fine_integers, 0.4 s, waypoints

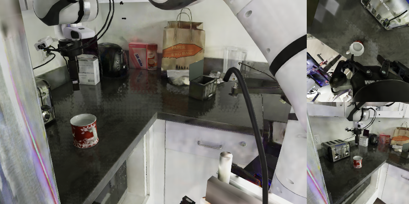R 722 92 202, -8 4 -100, 87 -49 -9, 88. Camera -71 489 539, 65 -63 -42, -70 -71 0
72171,9166,20242,-26477,-15497,742,8780

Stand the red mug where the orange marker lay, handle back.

71842,9081,20485,-26491,-15517,803,8771
